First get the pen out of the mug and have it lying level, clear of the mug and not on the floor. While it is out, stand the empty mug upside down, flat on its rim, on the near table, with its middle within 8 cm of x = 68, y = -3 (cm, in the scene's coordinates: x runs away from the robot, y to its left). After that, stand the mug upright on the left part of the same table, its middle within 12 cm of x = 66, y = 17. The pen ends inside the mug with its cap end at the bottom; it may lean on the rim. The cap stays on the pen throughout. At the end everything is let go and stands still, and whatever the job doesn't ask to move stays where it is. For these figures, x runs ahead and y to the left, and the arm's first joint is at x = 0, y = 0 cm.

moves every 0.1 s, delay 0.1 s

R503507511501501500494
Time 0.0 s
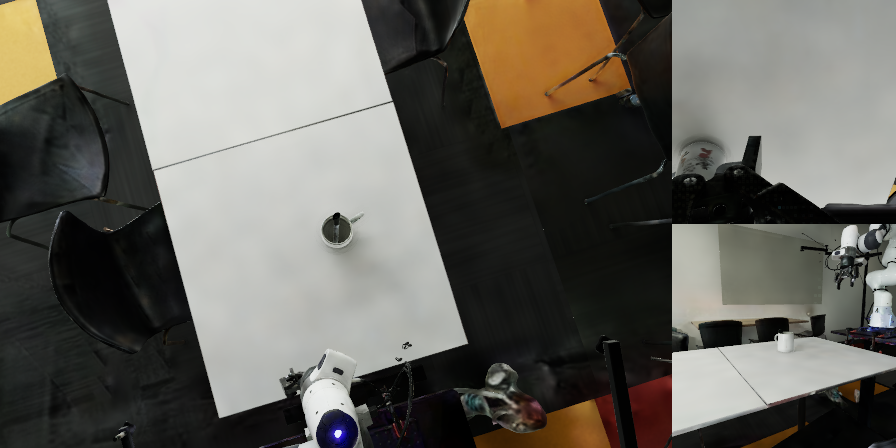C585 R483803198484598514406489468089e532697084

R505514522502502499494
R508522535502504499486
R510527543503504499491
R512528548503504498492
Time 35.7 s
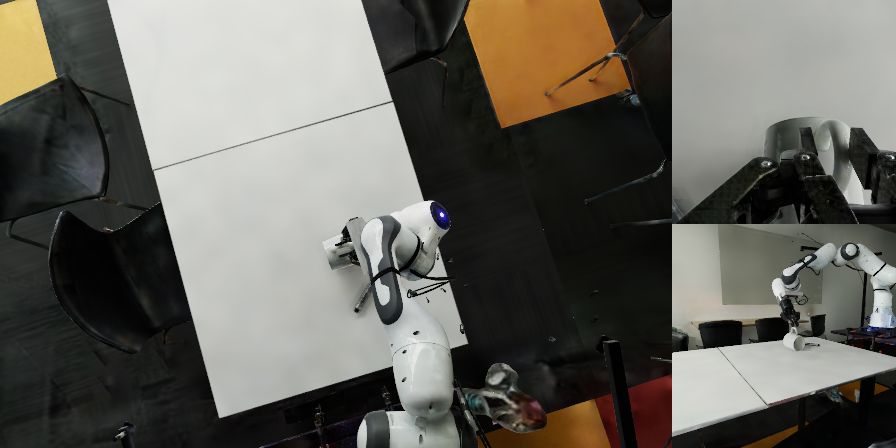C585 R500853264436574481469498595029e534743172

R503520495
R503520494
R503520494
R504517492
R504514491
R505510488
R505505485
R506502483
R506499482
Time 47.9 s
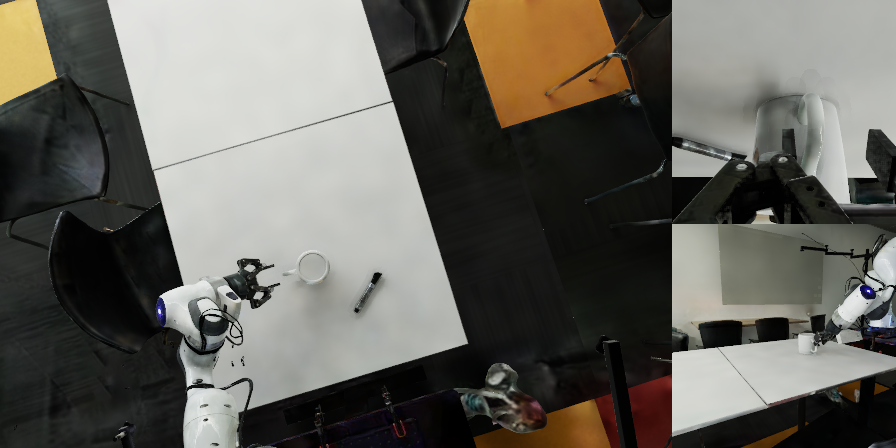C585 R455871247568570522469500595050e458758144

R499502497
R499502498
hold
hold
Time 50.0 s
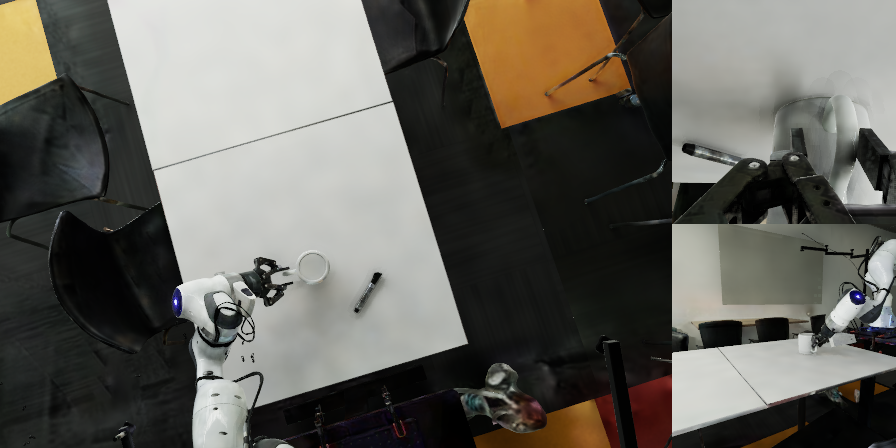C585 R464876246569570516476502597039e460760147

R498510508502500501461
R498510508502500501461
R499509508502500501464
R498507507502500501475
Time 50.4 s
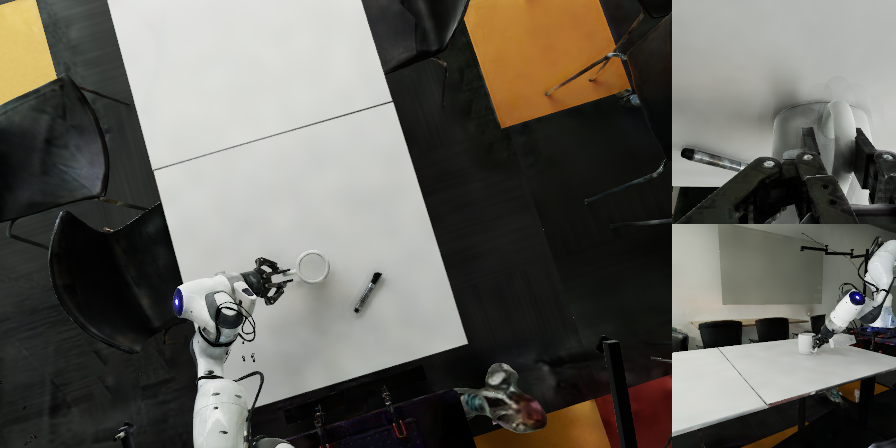C585 R464878247569571516476501597016e460760147

R498504506501500500485
R499503504501500500487
R499503503501500500487
R500502502500500500487
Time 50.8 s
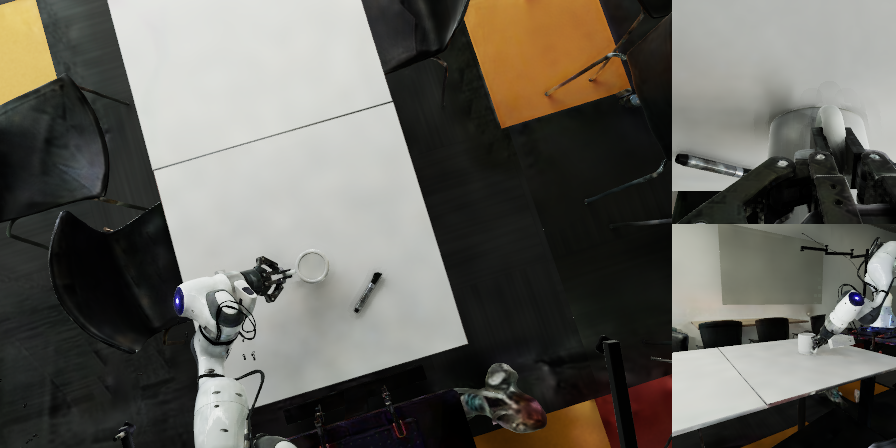C585 R464878248568571517476500597014e460761148

R500502501
R500502501
R500502500
R501502500
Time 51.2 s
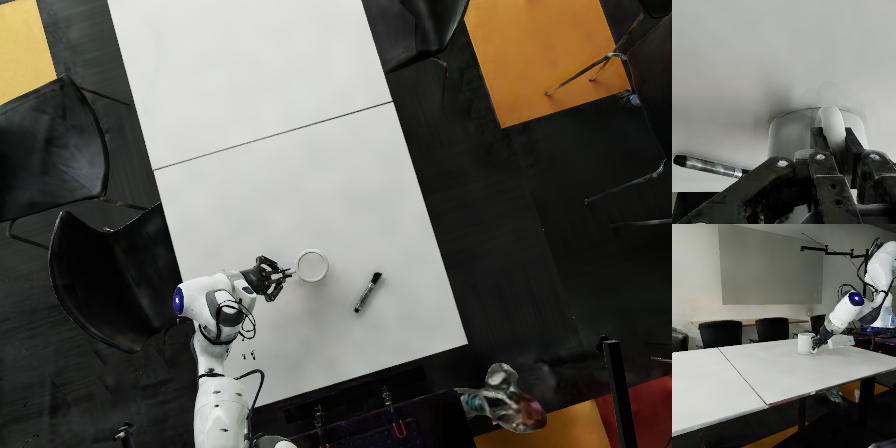C585 R464878248568571517476500597014e460762148

R501502499
R501502499
R501502499
R501502499
R501502499
R501502499
R501502499
R501502499
R503495499498500504490
R504488500497499508490
R507480500496499515490
R511472499494499521490
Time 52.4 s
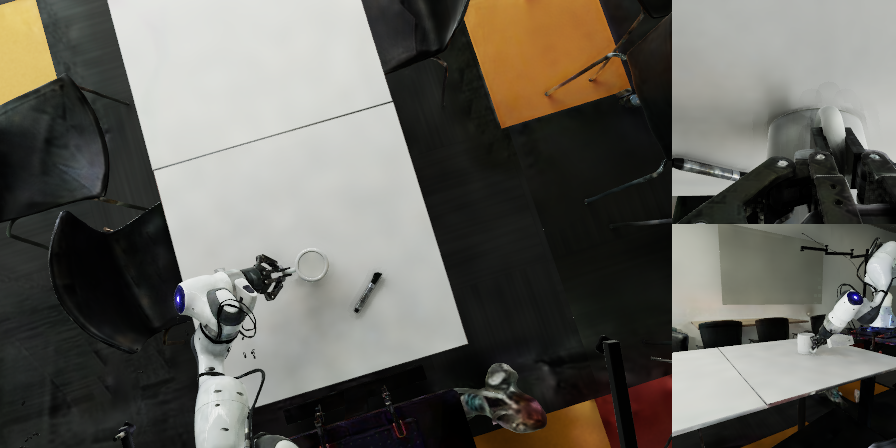C585 R464878250565574517476498597014e462759149

R515466495492499524490
R516462489490499526490
R516461485490498527490
R516462482490498527490
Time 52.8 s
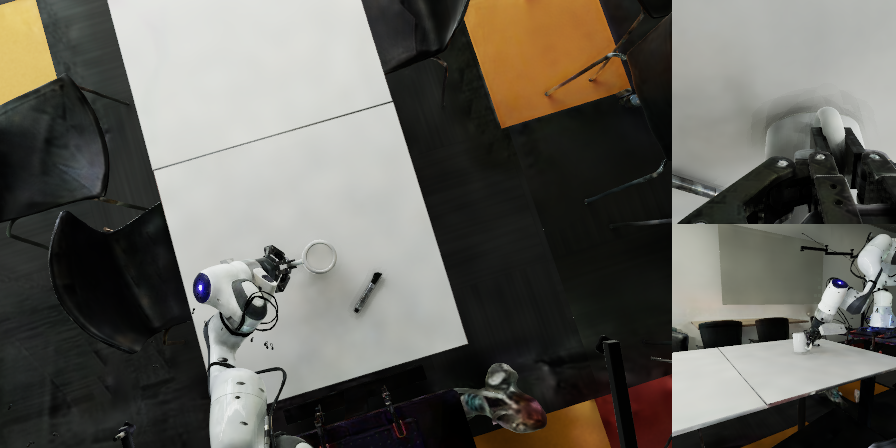C585 R468873255546588513478497597014e470748153

R516464480490497526490
R516466479490497526490
R516468480491496526490
R516470481492496526490
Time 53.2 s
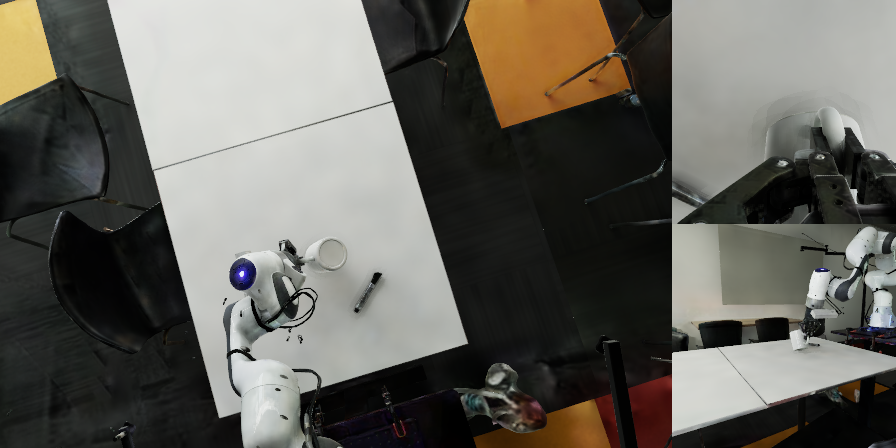C585 R474866256522597506479499598014e484736157

R517472481492496526490
R517474482493496525490
R517477483493496524490
R517479483493495524490
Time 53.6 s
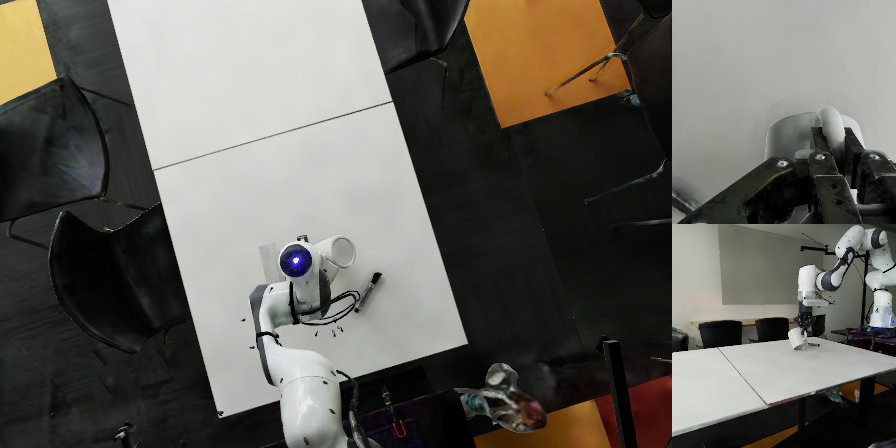C585 R481861258496600500480499598014e499730160

R515481483493495522490
R515483482493495521490
R512485482493495520490
R510487484493495519490
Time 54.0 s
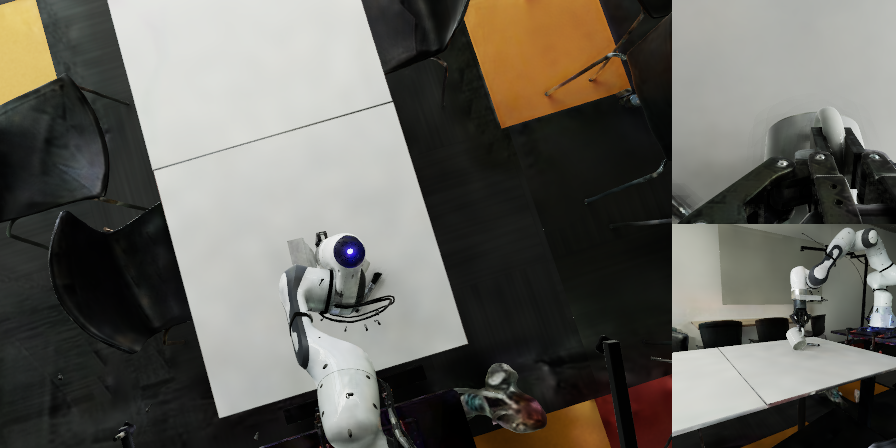C585 R488859258474596497480498598014e511728163

R508488485493494517490
R506489488494494516490
R503491491495495515490
R502491493495495515490
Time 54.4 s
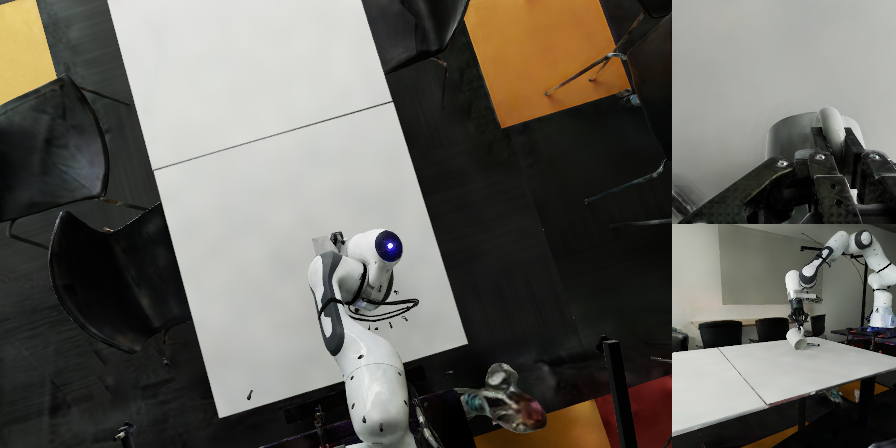C585 R494858257459591493480499598014e520729165

R500492493495495514490
R500493493496495513490
R499494493496495512490
R498494493496495512490
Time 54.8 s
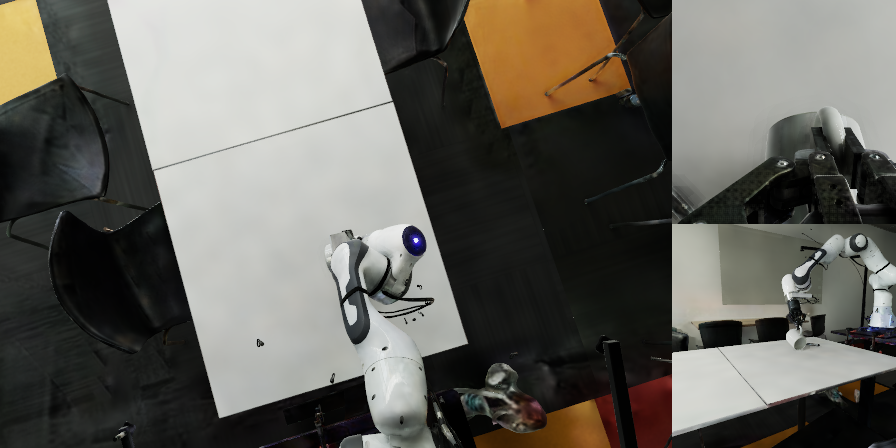C585 R498858258448585490480499598014e525732167

R497495493496495511490
R497495493496495510490
R496496493497495510490
R495496493497495509490
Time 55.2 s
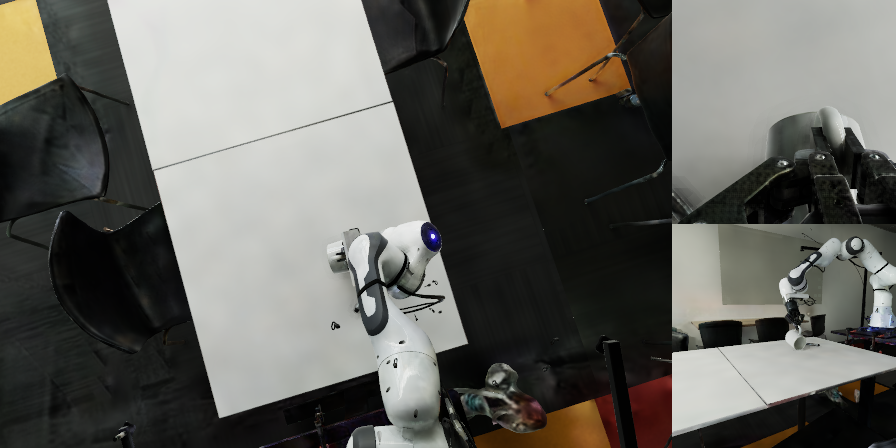C585 R500858259441580488479499598014e530736169

R494496492497495508490
R494496492497495507490
R492496491498496505490
R491496491498496504490
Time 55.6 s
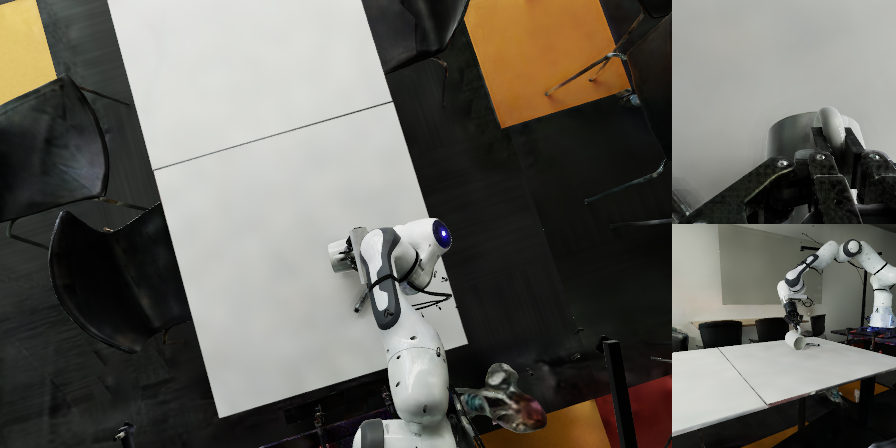C585 R502858259436576487479499598014e532738170

R490496490498496503490
R489496490498495502490
R489496490499495502515
R489496490499495502515
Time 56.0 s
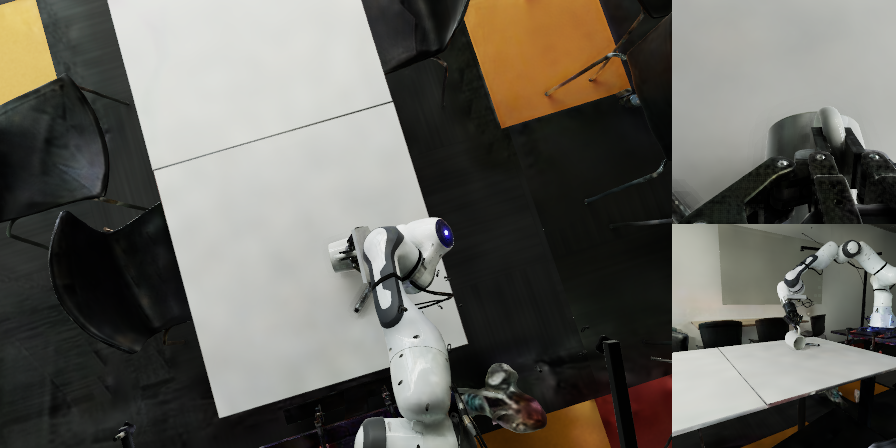C585 R502858259435575487479499598014e533739170

R491496490499496502515
R495496492499497501506
R500497495
R502497496
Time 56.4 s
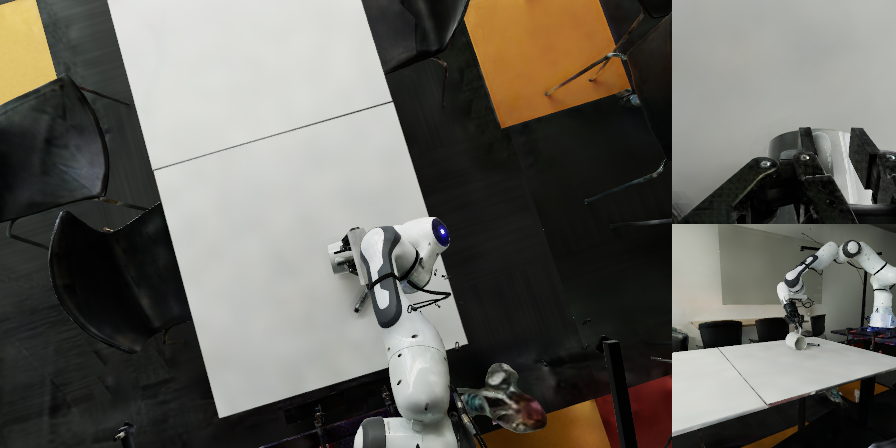C585 R499858258434573484476499597029e533739170

R502498498
R503498498
R503498498
R503498498
R503498498
R502498498
R501499498
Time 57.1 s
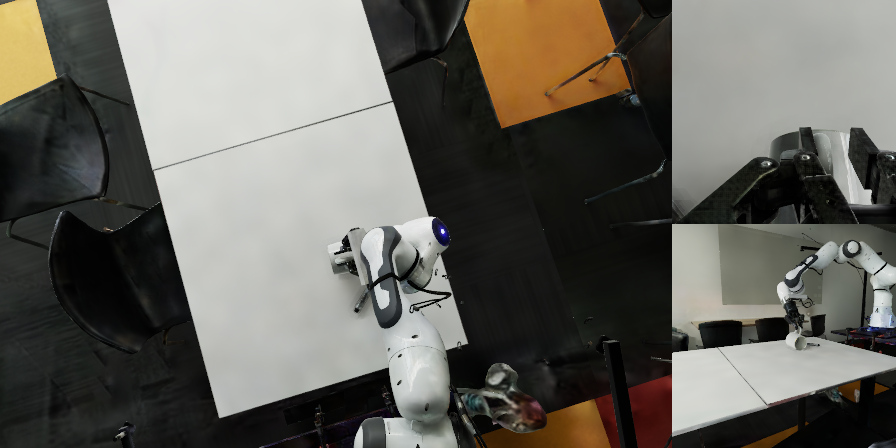C585 R499857257434574484475499597029e533739170

R501500498
R500500498
R500501498
R499501498
R499501498
hold
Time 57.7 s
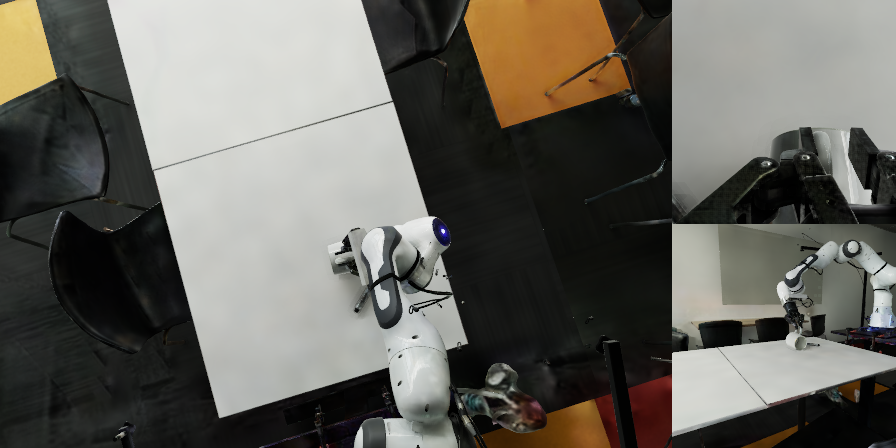C585 R500857257434574483475500597029e533739170

hold
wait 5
R501503502500501497500
R501505502501501494500
R501508503502501490500
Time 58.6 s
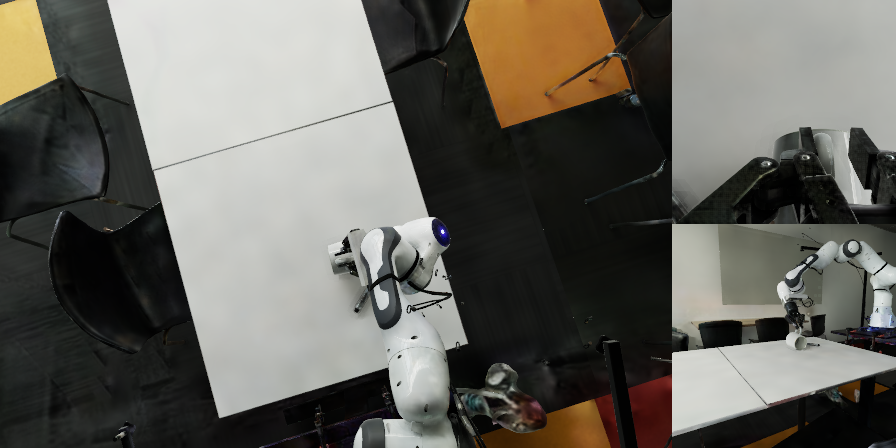C585 R500857257435574483475500597029e532738170

R501510503503502486500
R500511503504502484500
R501510503505502483500
R502509503505502480500
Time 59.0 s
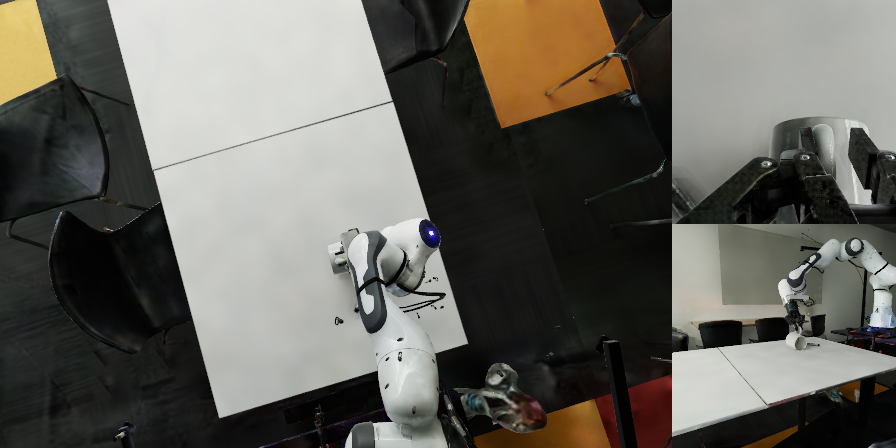C585 R500860258446583486475500597029e527736169

R504509503506502479500
R505507503506501477500
R505506503506501477500
R505503503506501476500
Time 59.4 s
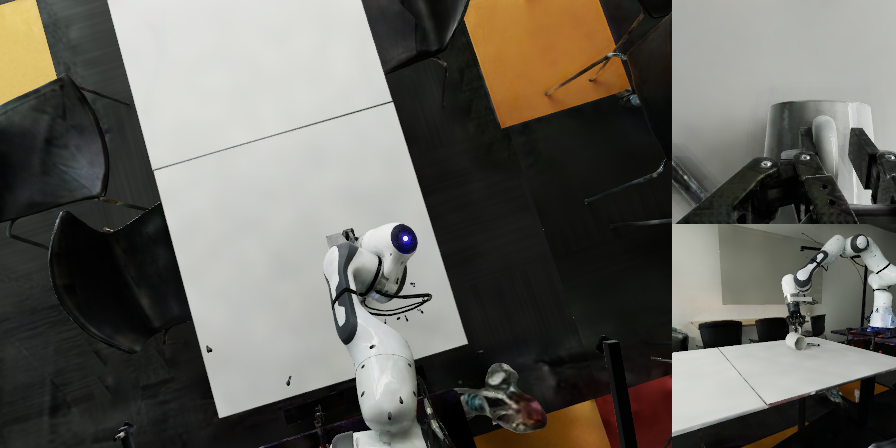C585 R501863258467594491476501597029e518732166

R504502504507501476500
R504501504507501476500
R504500504507501477500
R504500504507501477500
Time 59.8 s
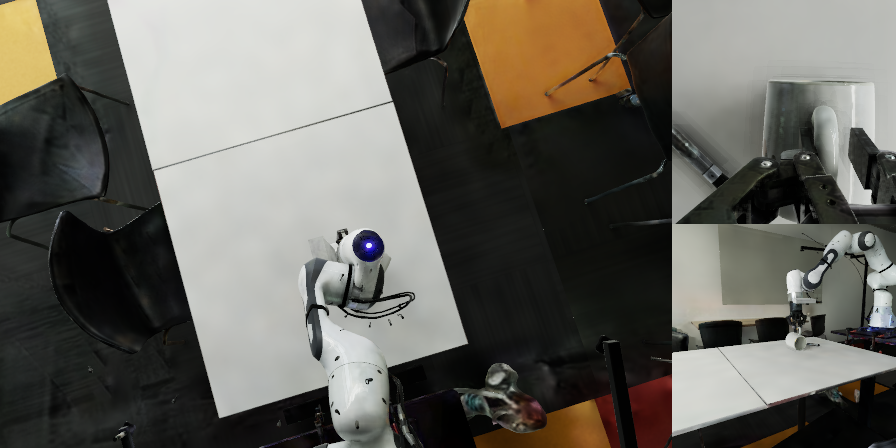C585 R503863259491600497476501597029e508730163

R503499504507501477500
R502499503507500477500
R500499503507500477500
R500500504507500477500
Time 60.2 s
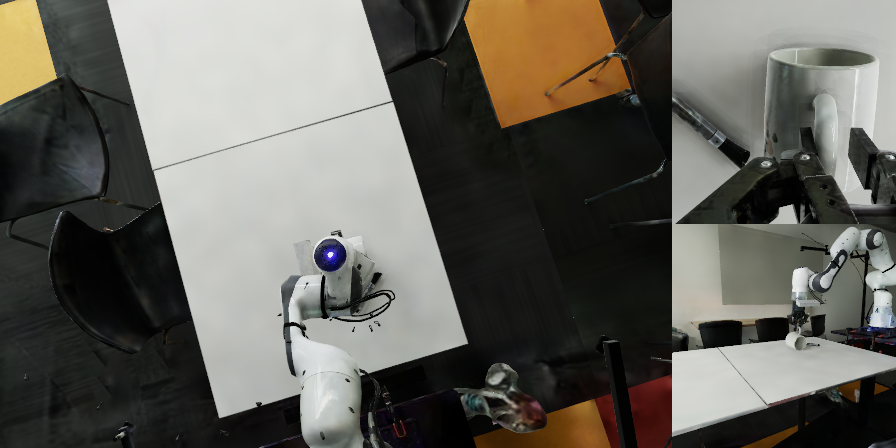C585 R504861259515599502477502597029e497730159

R500502506507500476500
R500504507507499476500
R500505507507499475500
R500506507506499475500
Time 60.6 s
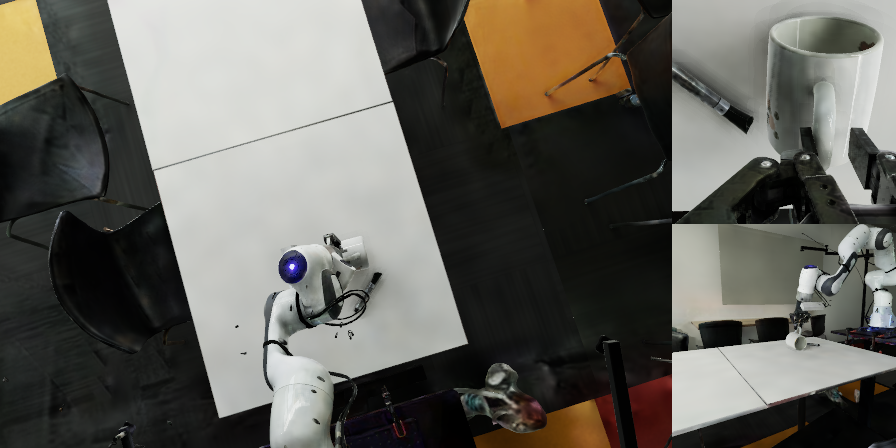C585 R504858259538592509478500597029e486732155

R500505507506499474500
R500504508506499474500
R499503511506499474500
R498504512505499476500
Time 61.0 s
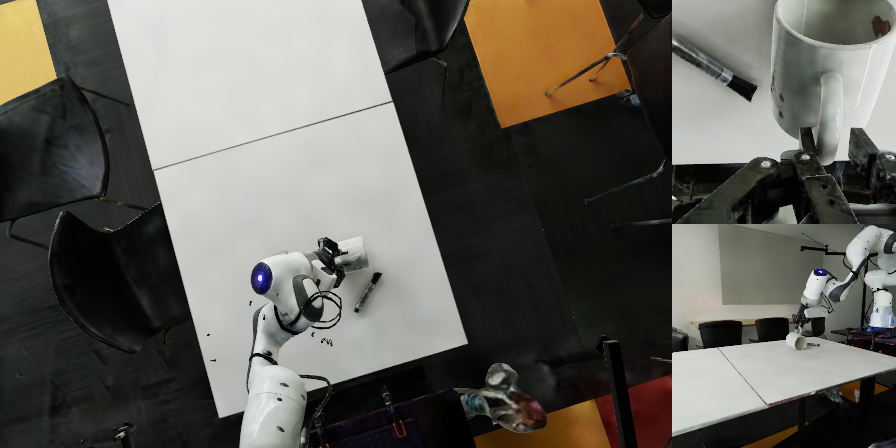C585 R505857257558580513478500598029e475737151

R497505513505499478500
R496506513503498485500
R496507513502498490500
R497506512501498494500
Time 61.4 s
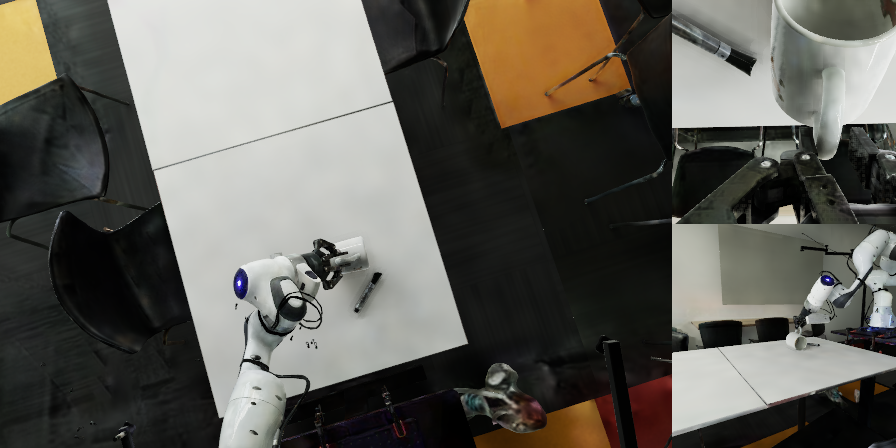C585 R505857258570570516478499598029e468744149

R497505511500499496500
R496505509500499497500
R494506508499499497500
R494507508
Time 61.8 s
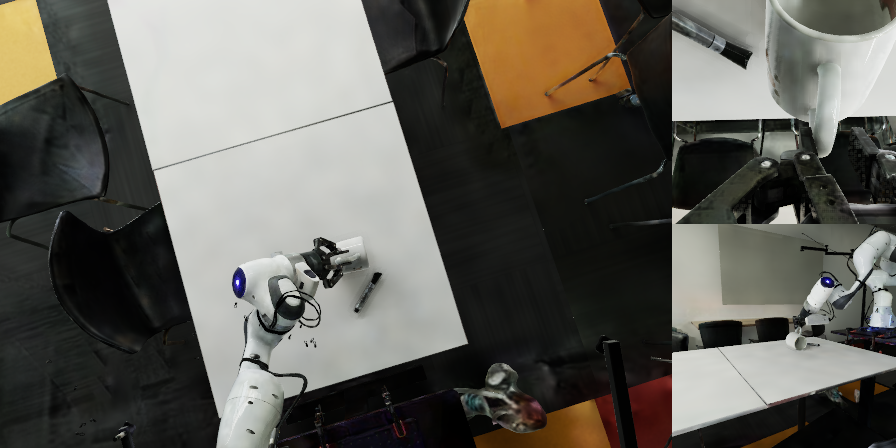C585 R506857259572568517478500598029e467746149

R495507506
R496506504
R498504502
hold
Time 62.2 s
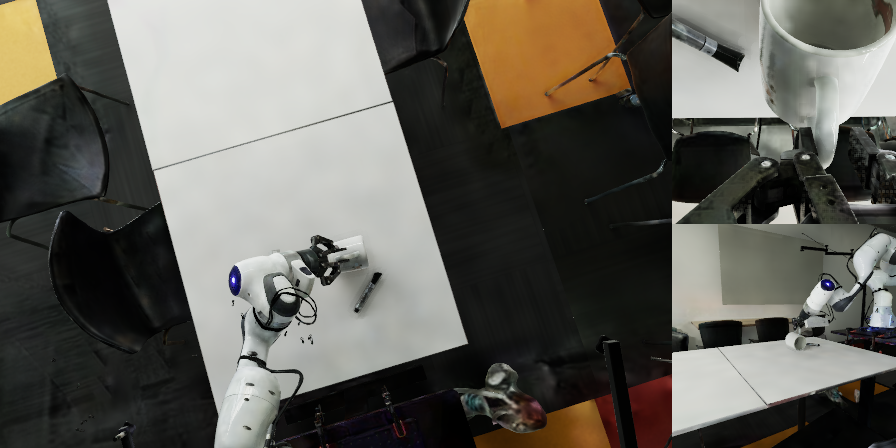C585 R504859261573566517477500597029e466749150

hold
R500498498
R499498497
R499498497
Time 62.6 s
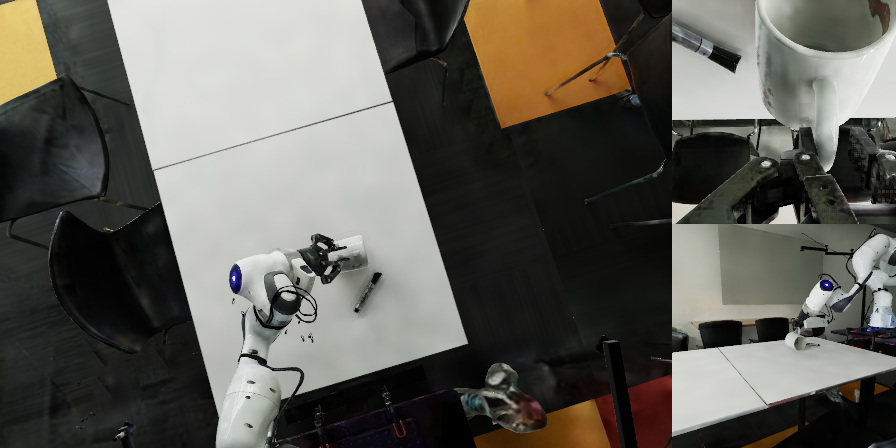C585 R504859261573567517477500597029e467749151

R499498497
R499498497
R499498497
R499498497
R500499497
R501500497
R501500497
R502501497
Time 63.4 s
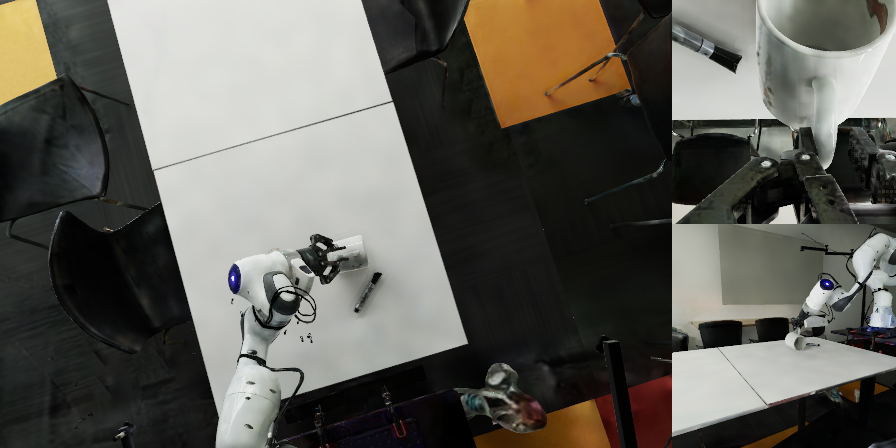C585 R504858261572567517477500597029e467749150

R501501498
hold
hold
hold
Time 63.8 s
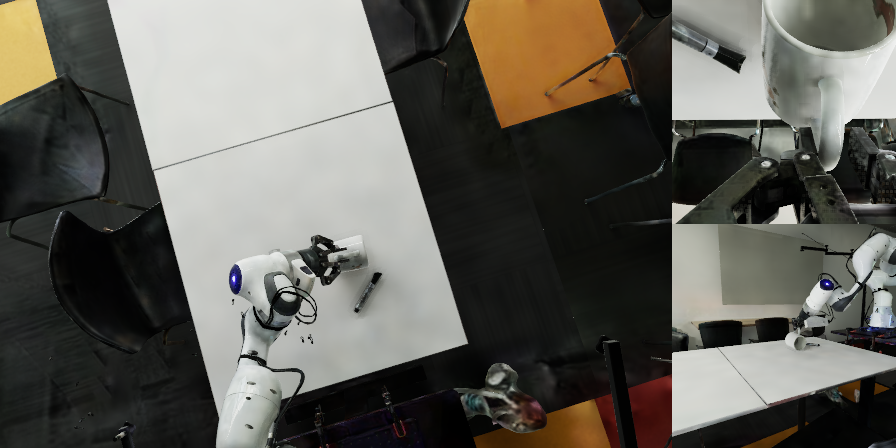C585 R505859260572567516478501597029e467748150

hold
R500500501501499500472
R500500501501499500472
R500500501501499500475
R499500501501499501486
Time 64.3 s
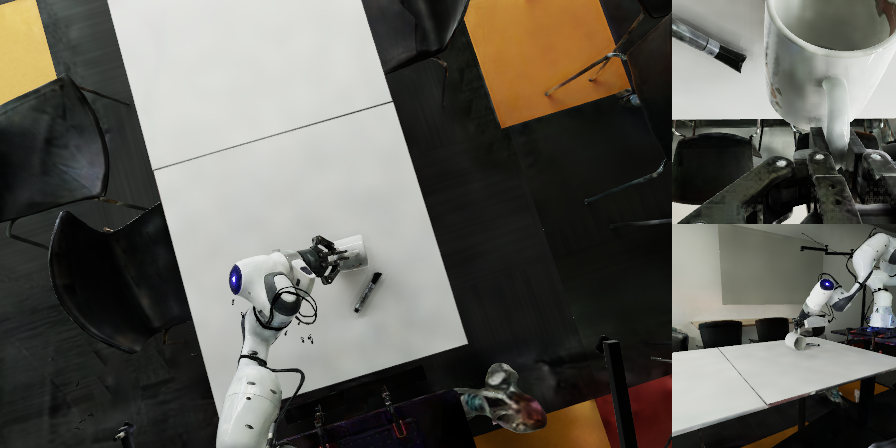C585 R505858260573567516477501597014e467748150

R499500501501499501487
R499500502501499501487
R499500502501500500487
R499500502
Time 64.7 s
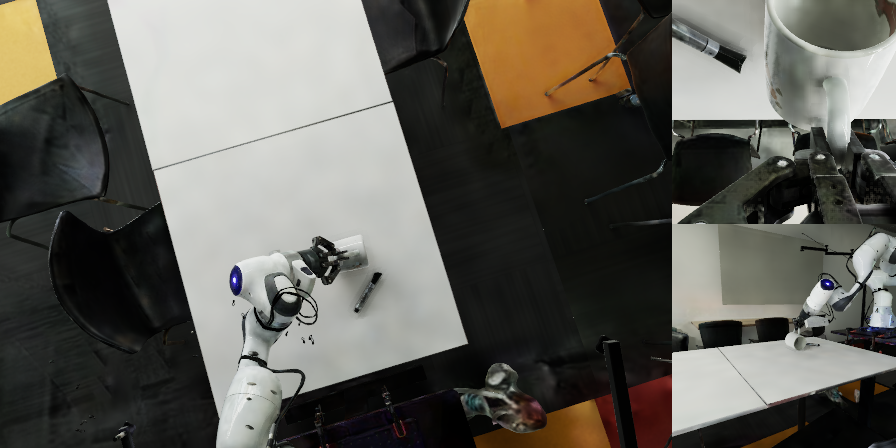C585 R505859260572567517477501597014e467748150

R499500502
hold
hold
R499488500500500503490
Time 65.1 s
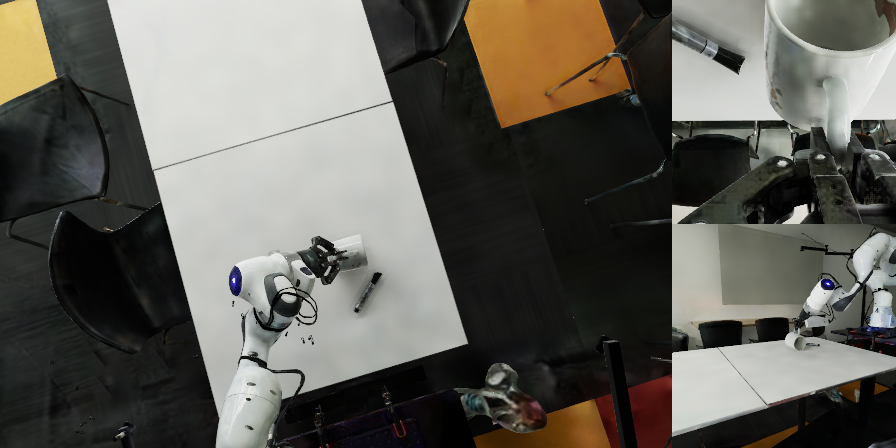C585 R504859260572567517476500597014e467747150

R498475499499499505490
R484465492498499509490
R470458484496498511490
R459464478495498511490
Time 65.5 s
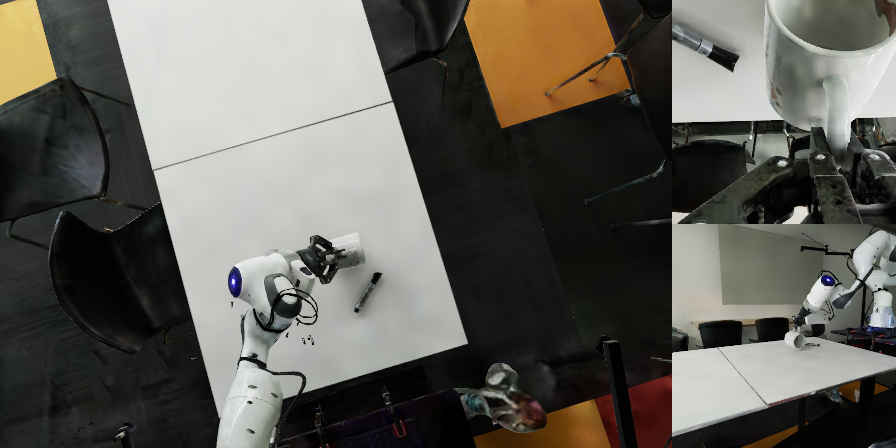C585 R501853261568571519475498597014e468743148

R454473473494499510490
R454483470494499508490
R468491475494500505490
R470493477494501504490
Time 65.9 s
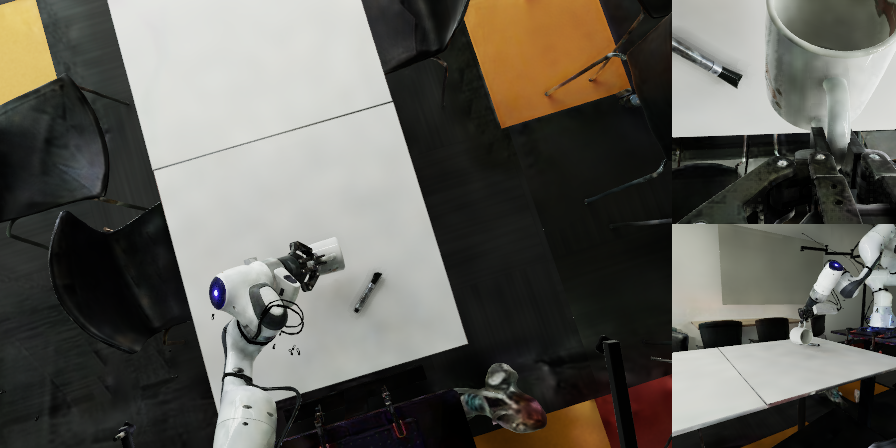C585 R486847256561577521472496596014e469735143

R469493478494501503490
R463492478495502504490
R470491482495502503490
R466489482496502503490
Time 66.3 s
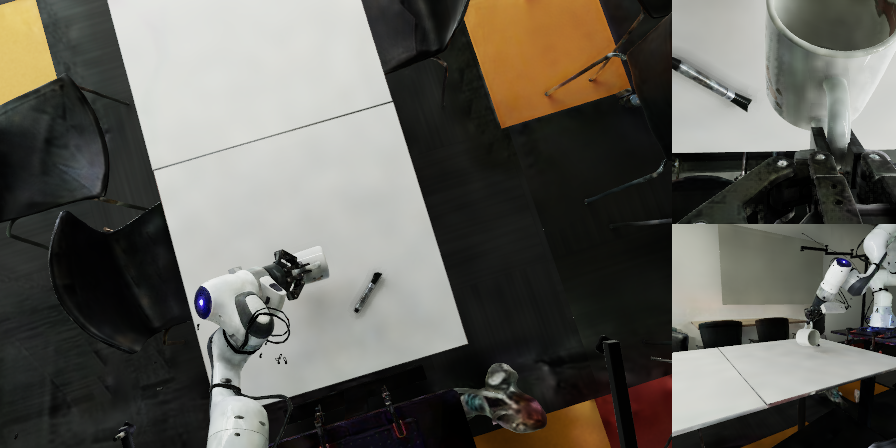C585 R476848250558579519471498596014e468733139

R464489483496502503490
R459489482497503503490
R467489486497503502490
R465490485497503502490
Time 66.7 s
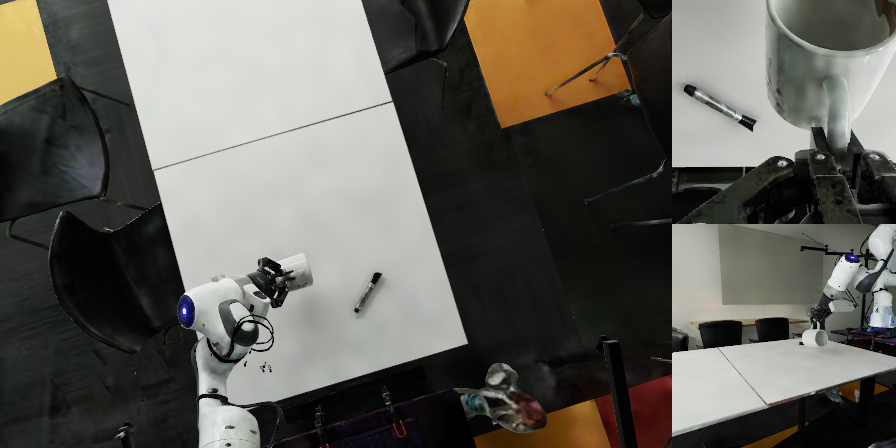C585 R465847246555581519470498595014e467732137

R464490485496503503490
R459491483496503503490
R467491486497502502490
R465491485497502502490
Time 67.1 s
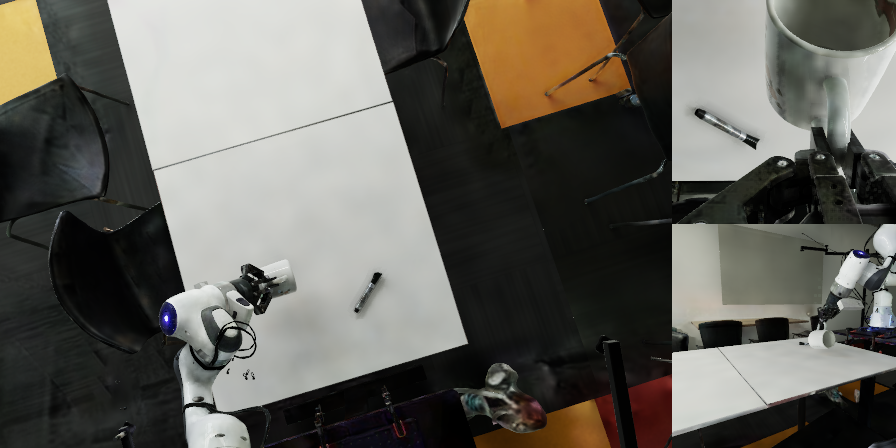C585 R454846242552583518470498595014e465732135

R463491484497502502490
R458492482496503503490
R467492486496503502490
R466493486496503502490
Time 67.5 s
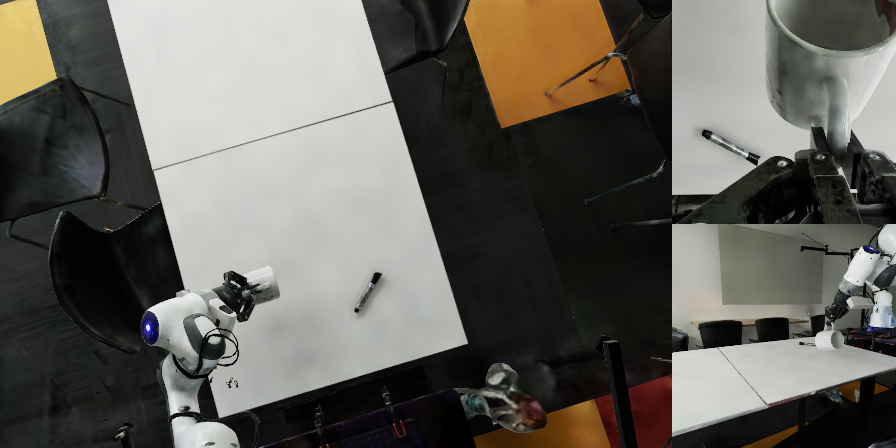C585 R443846237549585518469498595014e464733133

R464494486496502503490
R458496485496502503490
R467497488497502502490
R465499487496502503490
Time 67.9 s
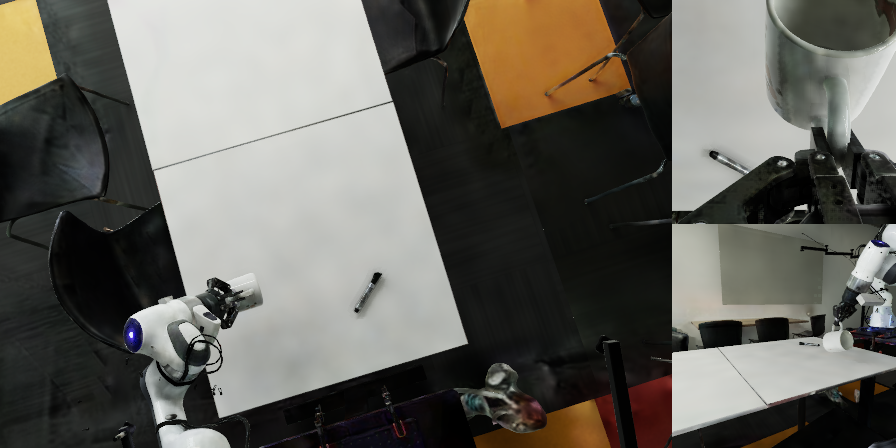C585 R432845233545588517469498595014e463733132

R463502487496501505490
R464503488495501505490
R473507491494500510490
R483510496493499514490
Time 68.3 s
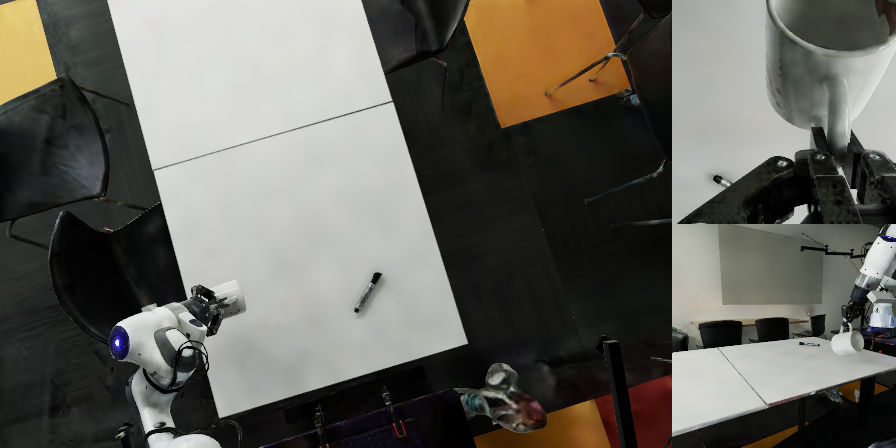C585 R422845228539591515468498595014e463733132

R500513503491498518490
R516513508490497521490
R528510509488496523490
R533507508488495525490
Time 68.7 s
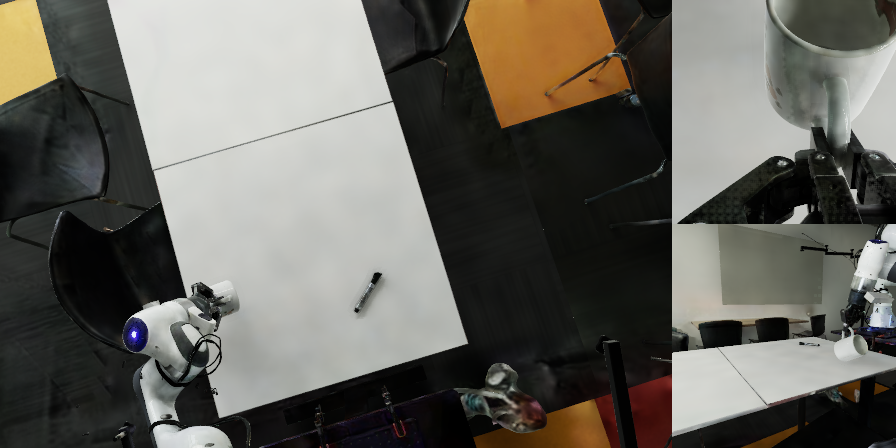C585 R424852232523597510467498594014e467732136

R533504506488495525490
R531503505489495525490
R529503506489494525490
R527504507489494525490
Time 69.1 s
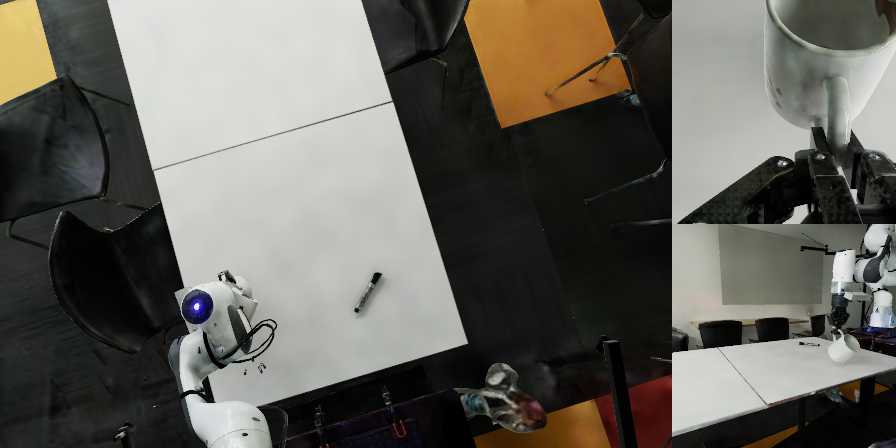C585 R435856236500600500463500593014e478728145

R525506509489494525490
R524507511490495525490
R522509513490495526490
R520511513489495526490
